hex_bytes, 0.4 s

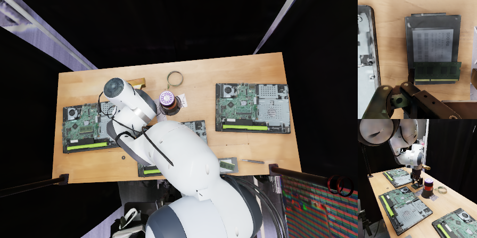R -237 834 181, 1 100 -1, 99 -1 14, 79. Camera 861, -8 98 17, 100 8 0

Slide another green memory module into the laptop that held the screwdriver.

7F780980F8008008001A4
